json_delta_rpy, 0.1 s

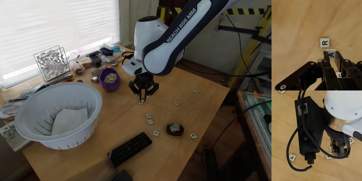R 571 -41 48, 0 -1 -100, -99 -14 0, 17. Camera 478 464 516, 19 -75 -64, -97 -26 2

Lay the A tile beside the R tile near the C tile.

{"arm": {"position": {"x": 0.0, "y": 0.1, "z": -2.0}, "grip": 0.00}}
